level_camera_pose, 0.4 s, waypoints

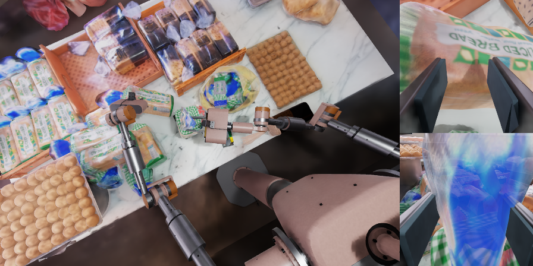R -42 717 140, -99 12 10, 9 -4 99, 47. L -323 873 298, 2 84 55, 100 1 -4, 32. Camera 1048, 0 99 14, 100 0 0
R490679285401512510509496599047 L419718324502584555600501496032

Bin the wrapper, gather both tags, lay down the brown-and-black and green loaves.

R490679286401512510509495599037 L420719324503584554600499496030
